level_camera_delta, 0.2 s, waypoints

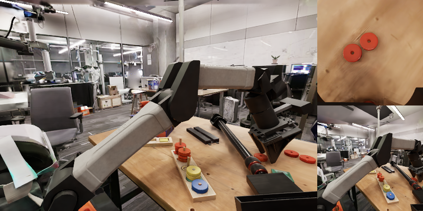R 329 261 447, 47 88 -8, -12 -2 -99, 56. Camera 276, -1 21 98, 100 3 0

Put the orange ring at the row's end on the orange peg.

R498489501500500500500
